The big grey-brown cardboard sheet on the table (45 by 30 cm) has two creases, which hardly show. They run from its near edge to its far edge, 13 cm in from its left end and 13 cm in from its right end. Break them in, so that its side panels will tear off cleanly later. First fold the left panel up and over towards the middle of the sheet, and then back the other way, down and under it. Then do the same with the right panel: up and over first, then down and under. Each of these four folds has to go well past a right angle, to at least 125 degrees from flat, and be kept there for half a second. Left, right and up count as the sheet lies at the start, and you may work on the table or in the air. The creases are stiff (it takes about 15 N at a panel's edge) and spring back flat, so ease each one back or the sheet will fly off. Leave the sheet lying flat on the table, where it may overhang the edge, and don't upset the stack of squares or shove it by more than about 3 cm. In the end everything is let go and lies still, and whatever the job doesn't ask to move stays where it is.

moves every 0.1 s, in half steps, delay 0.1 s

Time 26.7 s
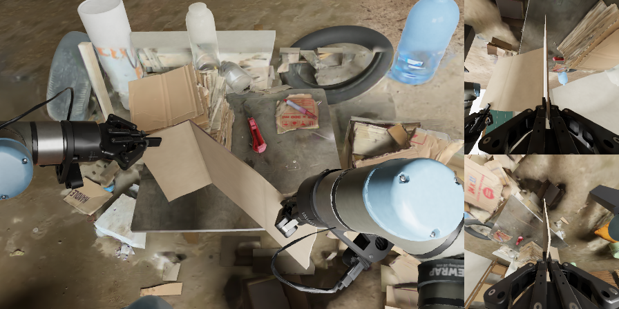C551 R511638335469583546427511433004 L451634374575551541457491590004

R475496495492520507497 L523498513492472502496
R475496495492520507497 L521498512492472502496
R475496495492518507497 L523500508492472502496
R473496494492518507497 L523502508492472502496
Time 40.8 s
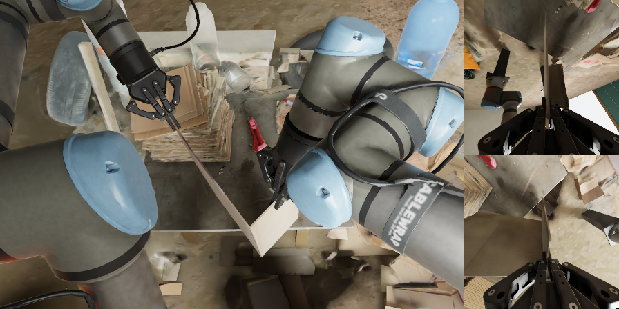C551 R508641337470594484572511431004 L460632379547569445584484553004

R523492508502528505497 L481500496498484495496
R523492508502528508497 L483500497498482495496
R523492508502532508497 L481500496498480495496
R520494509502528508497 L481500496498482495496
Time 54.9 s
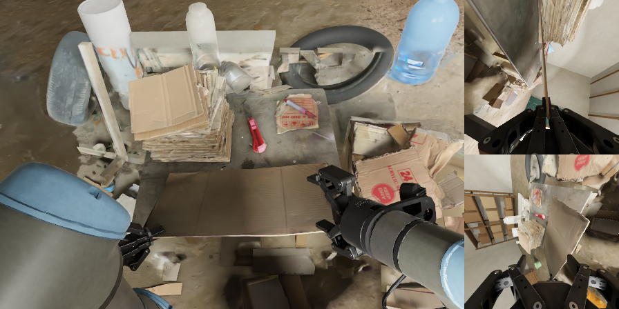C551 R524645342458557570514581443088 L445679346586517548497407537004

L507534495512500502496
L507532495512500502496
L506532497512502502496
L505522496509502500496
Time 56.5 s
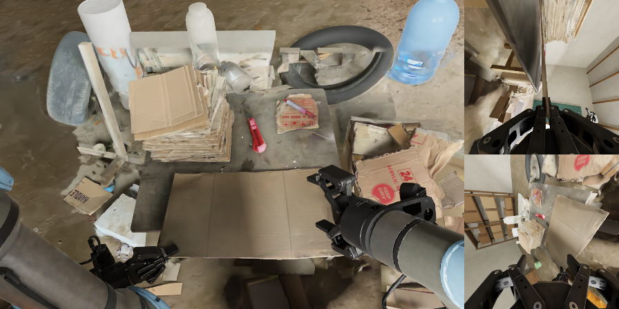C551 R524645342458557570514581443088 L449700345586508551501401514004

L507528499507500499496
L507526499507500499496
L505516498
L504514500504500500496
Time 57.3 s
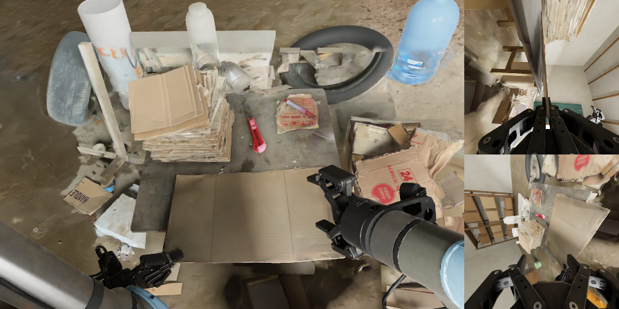C551 R524645342458557570514581443088 L450708345585504553501400506004

L504514500
L503512499503500499496
L503510499
L503510499503500499496
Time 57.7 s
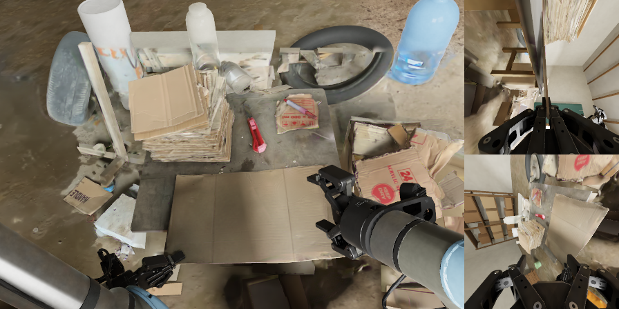C551 R524645342458557570514581443088 L450710345585503553500400505003

L504508500
L503508502503500499496
L502506501
L502508501503500499496
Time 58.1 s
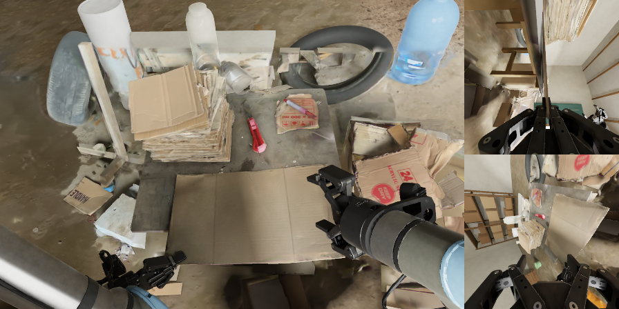C551 R524645342458557570514581443088 L451712346585502553500400503003

L503506499
L503506499
L503504499
L503504499503500499496
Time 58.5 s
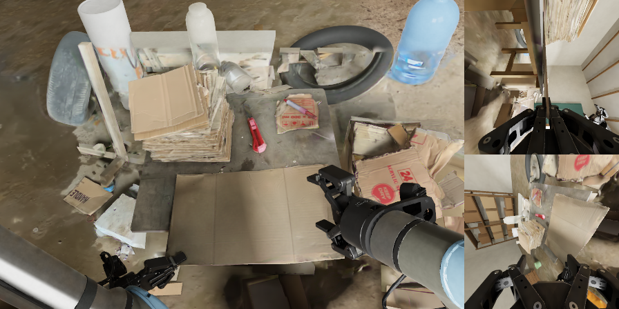C551 R524645342458557570514581443088 L451713346585501553500400502003

L503504499
L503506499
L502506501
L502506501
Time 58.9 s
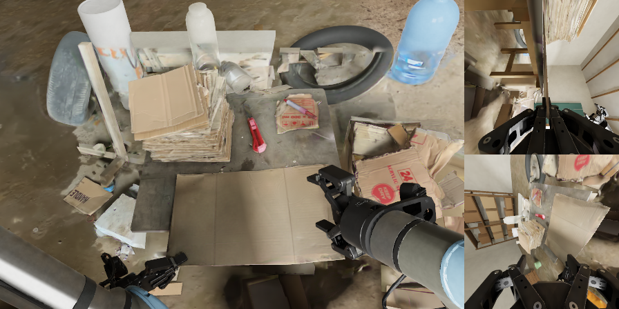C551 R524645342458557570514581443088 L451714346585500553500400501003

L502504501
L503504499503500499496
hold
hold
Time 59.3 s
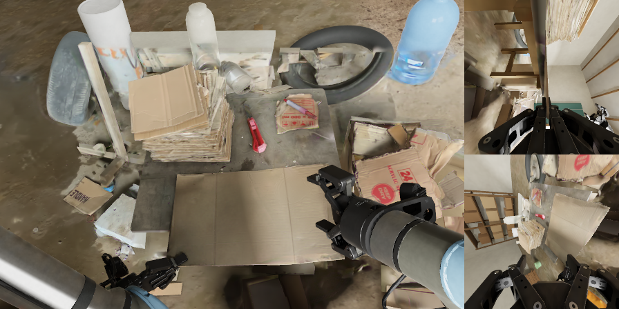C551 R524645342458557570514581443088 L451715346584500554500400500003

hold
hold
L500500500500500500540
L500500500500500500540
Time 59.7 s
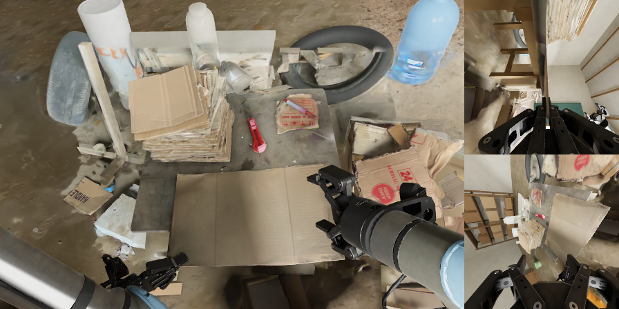C551 R524645342458557570514581443088 L451715346584500554500400500004

L500500500500500500539
L500500500500500500526
L500500500500500500513
hold
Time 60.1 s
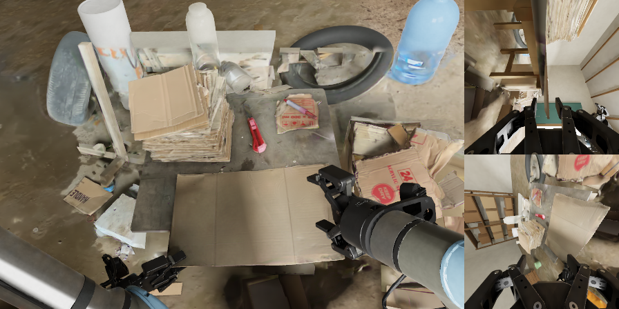C551 R524645342458557570514581443088 L451715346584500554500400500043

hold
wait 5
L491500492500500500540
L480500487500500500540
L471500482500500500540
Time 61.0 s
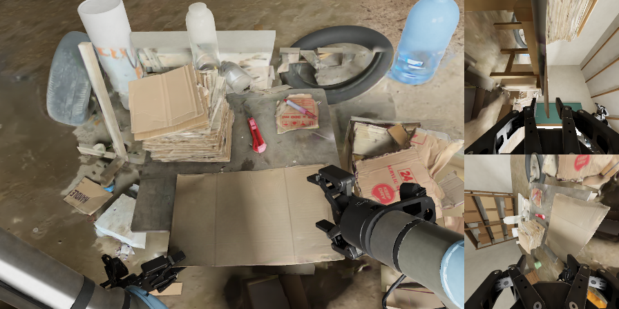C551 R524645342458557570514581443088 L450715345584500554500400500051

L471500482500500500529
L471500482500500500516
L473500483
L474498485
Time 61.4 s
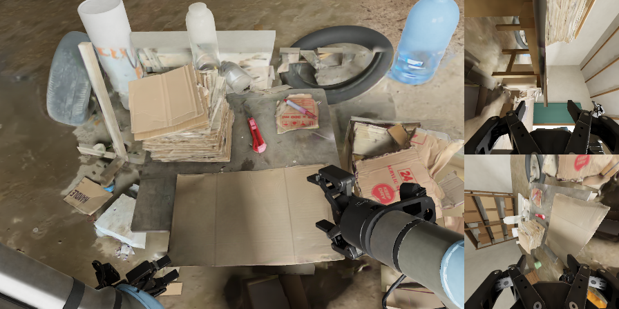C551 R524645342458557570514581443088 L445715342584500554499400500087

L476498486
L479498488
L482498487
L483498490
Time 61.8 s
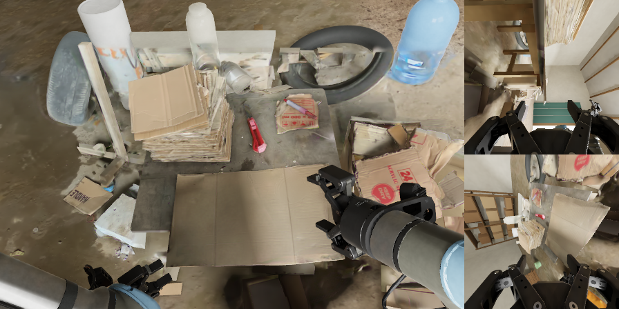C551 R524645342458557570514581443088 L441715340584499554499400500087

L483498490
L486498492
L487498490
L489498491
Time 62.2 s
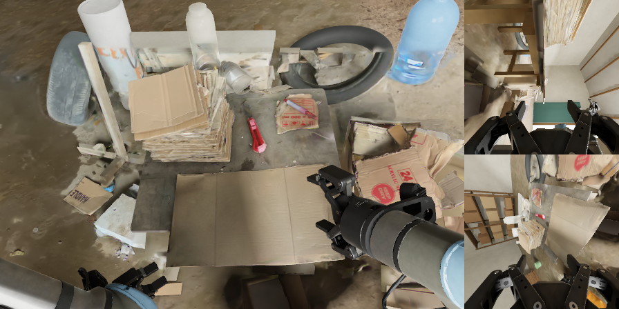C551 R524645342458557570514581443088 L439714338584499554499400500087

L491500495
L493488496
L493478496
L491468495
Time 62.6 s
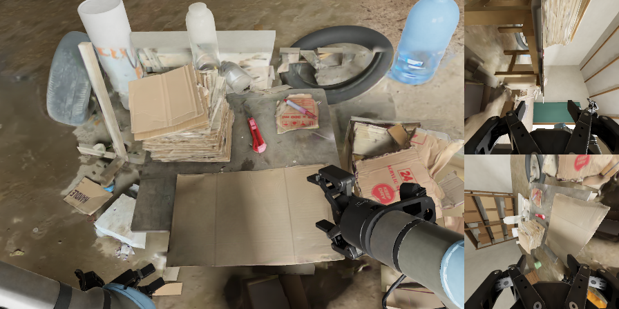C551 R524645342458557570514581443088 L437713337584500554499400500087

L497478498
L498490499
hold
hold
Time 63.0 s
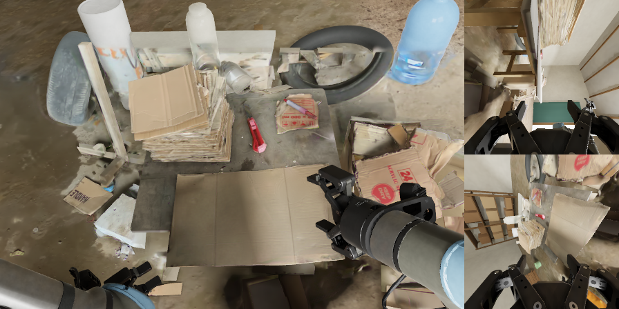C551 R524645342458557570514581443088 L436710337584500554500400500087

hold
hold
hold
hold
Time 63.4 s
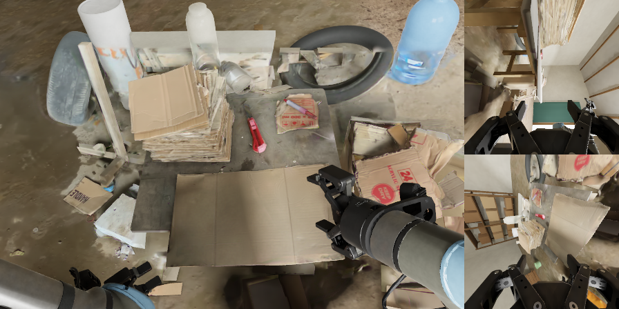C551 R524645342458557570514581443088 L436710336584500554500400500087

hold
hold
hold
hold
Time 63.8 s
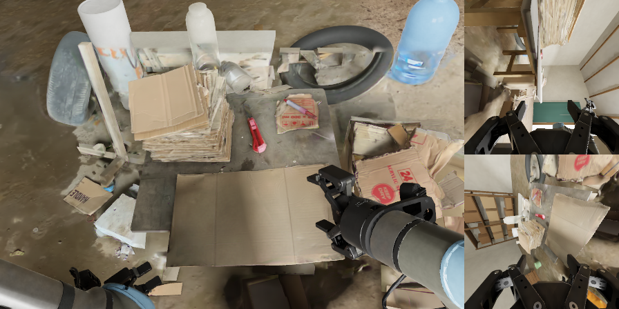C551 R524645342458557570514581443088 L436710336584500554500400500087

hold
hold
hold
hold
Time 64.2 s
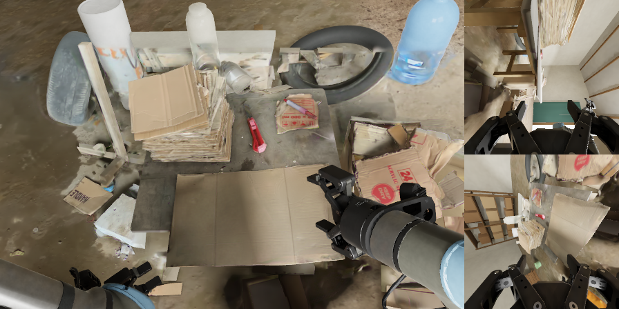C551 R524645342458557570514581443088 L436710336584500554500400500087

done
